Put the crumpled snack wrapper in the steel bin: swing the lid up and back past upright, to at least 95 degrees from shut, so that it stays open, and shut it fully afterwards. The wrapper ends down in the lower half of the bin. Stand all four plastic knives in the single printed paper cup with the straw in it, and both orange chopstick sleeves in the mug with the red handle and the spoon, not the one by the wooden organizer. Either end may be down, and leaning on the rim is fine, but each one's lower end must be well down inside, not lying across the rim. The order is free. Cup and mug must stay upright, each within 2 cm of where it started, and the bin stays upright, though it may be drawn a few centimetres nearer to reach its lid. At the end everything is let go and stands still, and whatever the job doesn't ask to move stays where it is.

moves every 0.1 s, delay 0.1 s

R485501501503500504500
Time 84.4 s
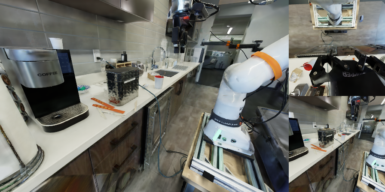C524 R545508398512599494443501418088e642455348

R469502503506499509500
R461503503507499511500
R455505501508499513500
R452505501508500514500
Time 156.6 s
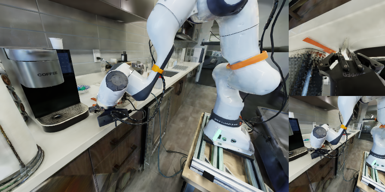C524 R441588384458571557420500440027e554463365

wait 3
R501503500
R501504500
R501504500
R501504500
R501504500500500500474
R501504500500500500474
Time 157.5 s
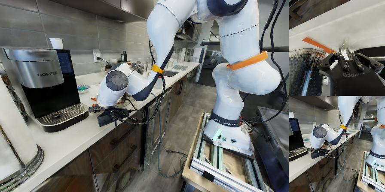C524 R441588384458571557420500440025e554463365

R501504500500500500476
R502504499500501500486
R502504499500501500488
R502504499500501500488
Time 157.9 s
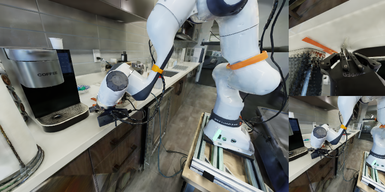C524 R441588384457570557420500440012e554463365

R502504499500501499488
R502504499
R502504499
R502504499
R502504499
R502489499
R502474499
R502459499
R502444499
R504448500
R507460501
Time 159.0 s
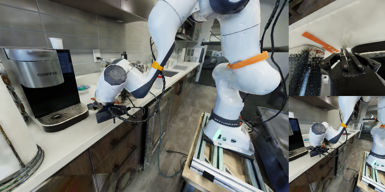C524 R439580384456571555420498439012e556461366

R511474503
R513485503502501498490
R513488503502501497490
R512487503502501498490
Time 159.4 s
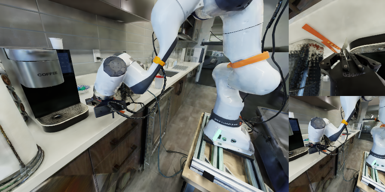C524 R439577384456571555421498439012e559459366

R510486502
R507488502
R505492502
R502498502
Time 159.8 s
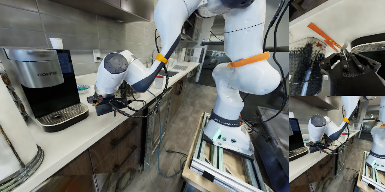C524 R441574384457570557420500440012e561458366

R500502501
R498503500
R497503499
R497503499
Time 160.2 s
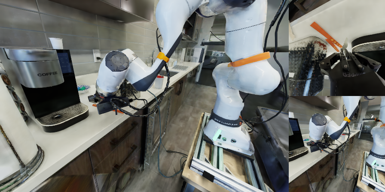C524 R442573384458570557420501440012e562457367

R497502499
R497502499
R497502499
R497502500
R497502500
R497502500
R496501500
R496501500
R497500500
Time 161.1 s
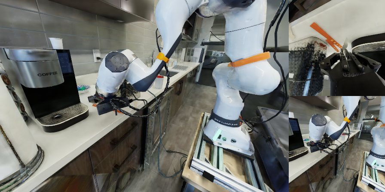C524 R442574384458571557420501440012e562457367

hold
hold
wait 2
R495487509499495494490
R490475518499489489490
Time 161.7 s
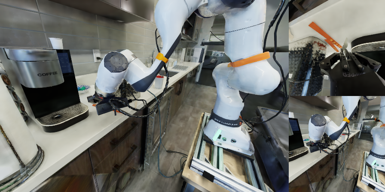C524 R441574384458571557420501440012e561457367

R486462525498483484490
R484454529498480483490
R486450529499478482490
R487450526499477482490
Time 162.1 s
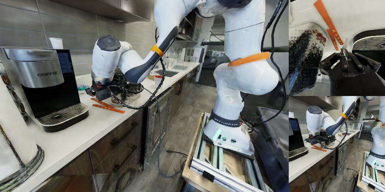C524 R436565392462578550430511429012e563456371

R488453523499477482490
R488454523500477481490
R489456524500478480490
R489456524500478480490
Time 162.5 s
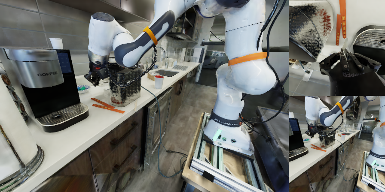C524 R432551401467585540450520416012e565455375

R487457524500478480490
R485460525500478480490
R486472527499478479490
R487483529499478479490
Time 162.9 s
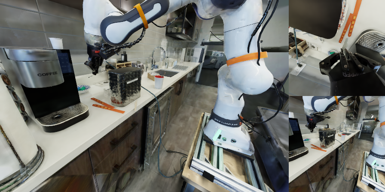C524 R430538410476591534473528408012e563456378

R491500532498478479490
R495512535498479480490
R501522536498479481490
R505526537498480481490
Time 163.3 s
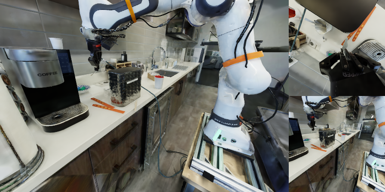C524 R429536420488595530498530405012e556462383

R505520527498485486490
R509514527498485486490
R514508528498483485490
R512503521498486487490
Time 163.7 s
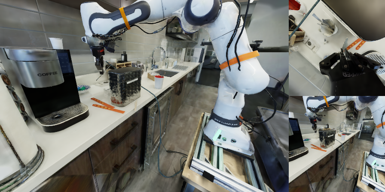C524 R432544431498596528519528406012e551468388

R515498525498486487490
R518495529498485486490
R515494523499487488490
R517493528499486487490
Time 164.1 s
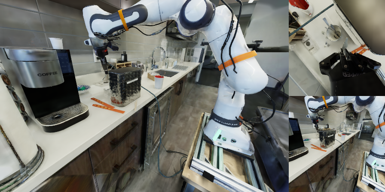C524 R438544439507596526535522409012e549472391

R519492531499485485490
R516493527500487487490
R517492532501486487490
R520492536501484486490
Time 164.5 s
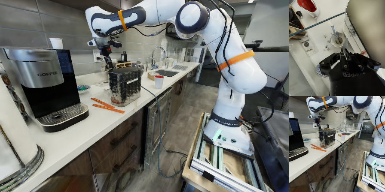C524 R444543447516595525550514414012e547475394

R517492531502487488490
R519491534502486486490
R521491537502484485490
R516492529502487488490
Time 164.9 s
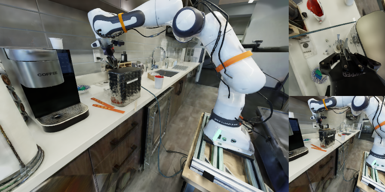C524 R450541456524593527563507422012e545478397

R510501522502490490490
R506508515502493492490
R501517507502495494490
R498524501503497496490
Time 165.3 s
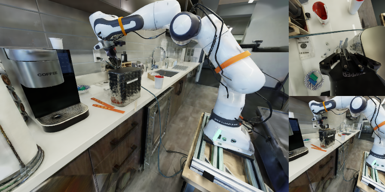C524 R453543462529591529570500429012e544482399

R495527498503498497490
R492528496504498498490
R492526496504499499490
R493523496504500499490
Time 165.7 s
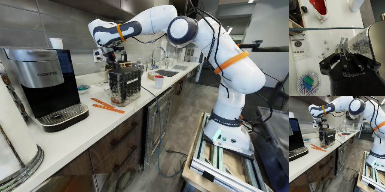C524 R452552461531591528572497431012e542485399

R496514498505500500490
R496511499505500500490
R497509499505500500490
R497508499504501500490
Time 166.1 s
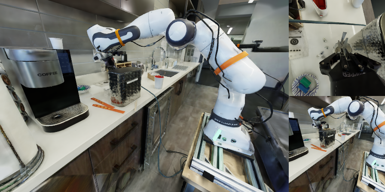C524 R450559459531591528572497431012e541487399

R497506500504501500490
R497505500505501500490
R497505500505500501490
R496506500505500501490
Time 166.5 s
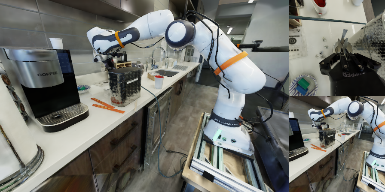C524 R450561459531591528572497431012e540488399

R497506499504500500490
R498506499504501500490
R498504500504501500490
R498501501504501500490
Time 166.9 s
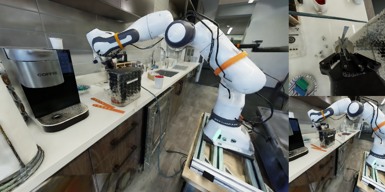C524 R449564458531591528572497431012e540489399

R498499501505500500514
R498497501505500501514
R498497502505500501514
R499497502504501500506
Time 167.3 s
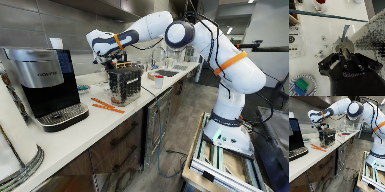C524 R449565458531591529572497431023e539489399

R501497501503501500500
R501497500
R502498500
R502498500
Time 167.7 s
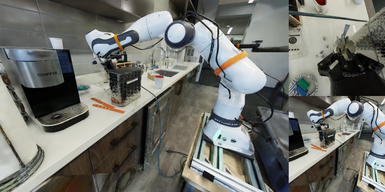C524 R448564458531590531572499430026e539489398

R502498501
R502497501
R502497501
R502498500
hold
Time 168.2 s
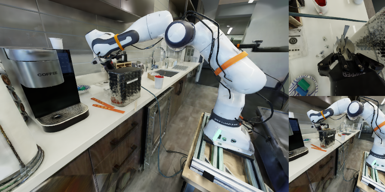C524 R449564458531590531572500430026e539489398

hold
hold
hold
hold
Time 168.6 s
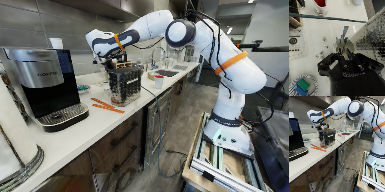C524 R449564458531590532572500430026e540488398

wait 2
R497480497500501501500
R495460493501502502500
R495448491502506504500
R498444489502510506500
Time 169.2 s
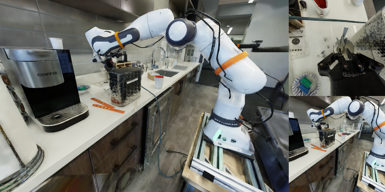C524 R448559458529590532571502430026e540486398

R502454490503515509500
R507466491503519511500
R511476492503521513500
R513481493503522514500
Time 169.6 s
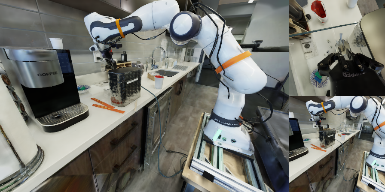C524 R447544457525591534561513421026e543480395

R514483493503523515500
R515482493503523516500
R515481493504523516500
R515481492504522516500
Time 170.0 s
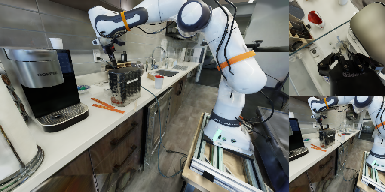C524 R449538456518592534539525411026e550471394

R515481491504522516500
R515482491504522517500
R517483488504522517500
R519483486504522517500
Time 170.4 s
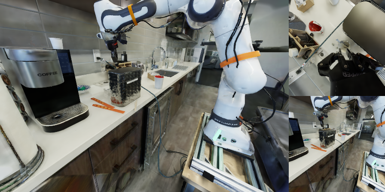C524 R452531456510592537513536407026e559463390

R523485480504522516500
R527485475504522516500
R532487469505522516500
R536488465506522516500
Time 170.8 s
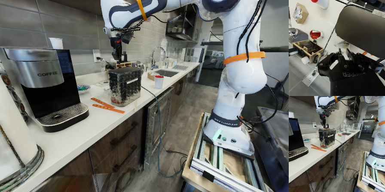C524 R457527452503592539485539409026e569455386

R529491473505515511500
R530492472505513510500
R530493472506513510500
R528494473506513510500
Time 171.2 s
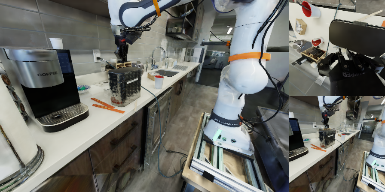C524 R466525443499591542463539416026e581448380

R530494469506512510500
R532494466506512510500
R533493464506512510500
R525493472505509507500
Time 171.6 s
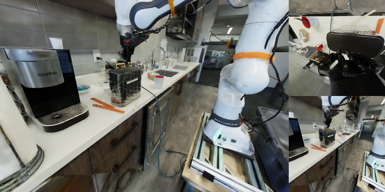C524 R475524434497589546448538424026e592445375

R524495472506510508500
R524497472506512510500
R523499472506512510500
R524505469507514511500
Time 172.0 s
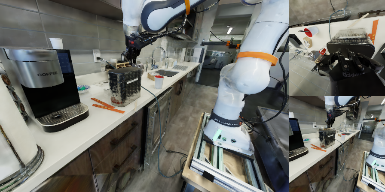C524 R483525425496587550435536433026e602444370

R524509469508516513500
R517507476507512511500
R513514479507513512500
R510520482507515513500
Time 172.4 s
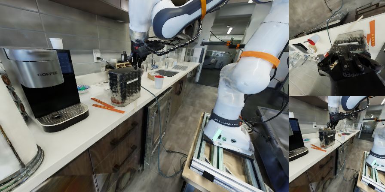C524 R491530416495584554422531445026e610444366

R505516487506512510500
R500522490507512510500
R495526494507513511500
R492525496506512510500
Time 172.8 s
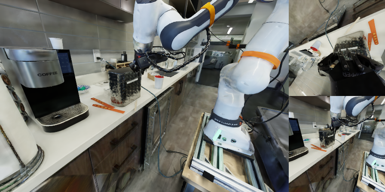C524 R495538411495580559412524459026e612444364

R487532498506513510500
R483537499505513510500
R479540500505513510500
R477545500505513510500
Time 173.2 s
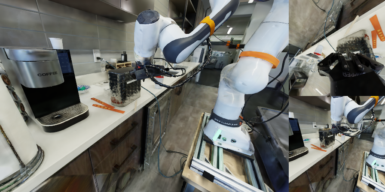C524 R497548410495577564405516474026e607444364

R476546500504512510500
R476545499504512509500
R475545499503510508500
R474542499503509507500
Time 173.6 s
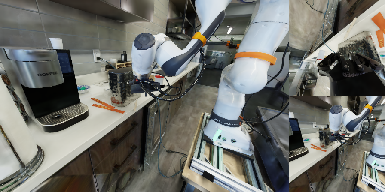C524 R496563410497573568401508487026e596444367

R474537499502507506500
R475527500502505504500
R476521501502503503500
R477516501502502502500
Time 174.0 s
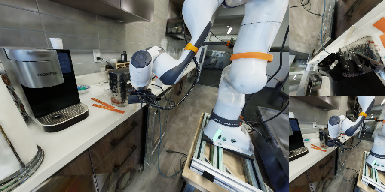C524 R495574409498572569400503495026e585446371

R478514502502501502500
R479512502
R480510502
R480508502502501501500
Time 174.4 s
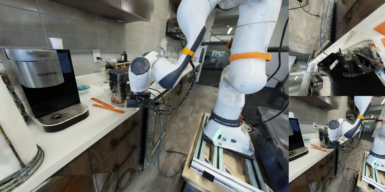C524 R494580409498572569400501496026e580448374

R480508502
R480507502
R480507502
R480504503
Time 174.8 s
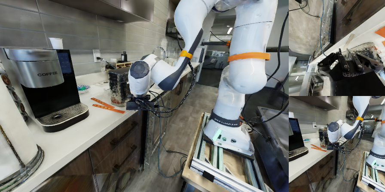C524 R494583409498572569400501497026e578449375

R481501503
R481499503
R481497504
R481497504
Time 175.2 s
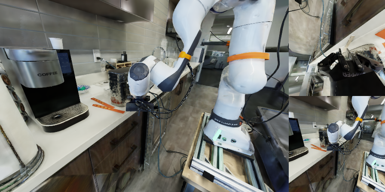C524 R494584409499572569400501497026e576450375

R481497504
R483498502
R487500500
R492500499
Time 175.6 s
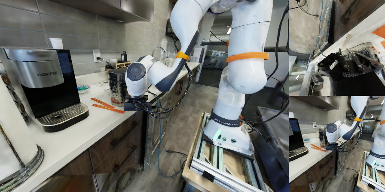C524 R491583410498571570400500497026e574450376

R497500499
hold
R502498500
R503498500
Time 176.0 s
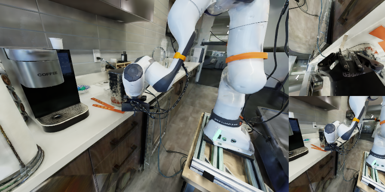C524 R489584410498571570400501497026e573451377

R503498500
R503498501
R503498501
R503498500
R503498500
R502498500
R502497500
R501497500
R501498500
hold
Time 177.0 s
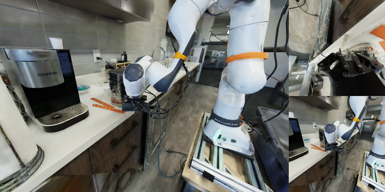C524 R489583410498571571400501497026e573451377

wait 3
R499501499
R499505500
R499508501
R499508501
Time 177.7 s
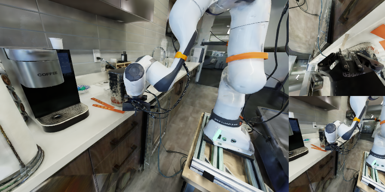C524 R490583410498571571400500497026e574451377

R499511501
R498513500
R498513500
R497515500
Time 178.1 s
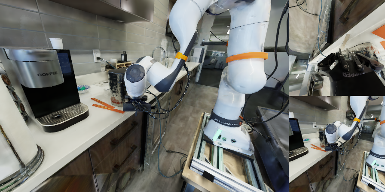C524 R490584410498570571400500497026e573451377

R497517500
R496515500
R496513500
R496511500
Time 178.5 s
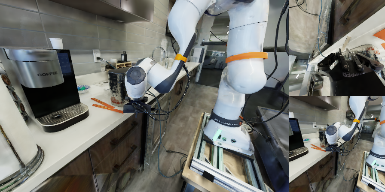C524 R491586410498570571400500497026e572452377

R495509501
R495509501
R495508501
R495506501
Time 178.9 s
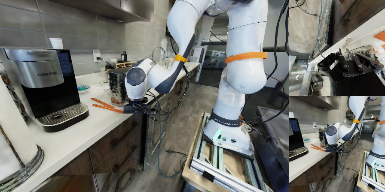C524 R490587410498570571400500497026e571452378

R496504500
R498501500
hold
hold
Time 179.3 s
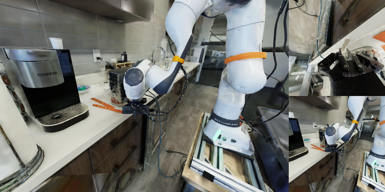C524 R489588411498571570400500497026e570453378

R501501499
R501501499
R501501499
R501501499
R501501499
R501501499
R501501499
R501502499
R502504499
R502504499
R502503499
R502504499500499500474
R502504499500499500474
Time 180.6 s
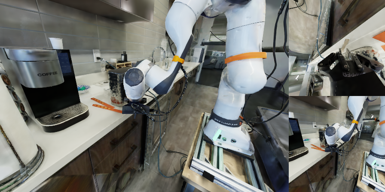C524 R489588411498571571400500497025e570453378

R502504499500500500477
R504502499500500500487
R504502499500500500489
R504502499500500500489
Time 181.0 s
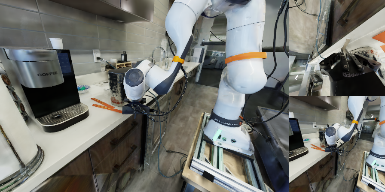C524 R489588410497570571400500496012e570452378

R504502499500501500489
R504502499
R504502499
R504502499
R504502499
R513486483
R522471466
R531456451
R536441444
R530444463
R522455484503499500490
